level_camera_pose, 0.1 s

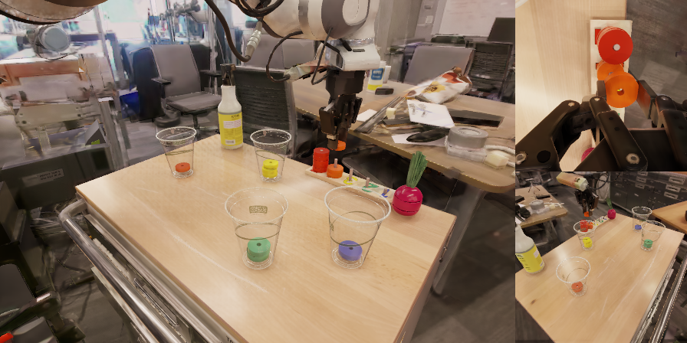R 176 258 618, 0 100 1, 69 -1 72, 36. Camera 355, -1 47 88, 100 2 0
R544565405500600501569499572036

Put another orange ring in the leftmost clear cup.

R533552404500600501570500571028
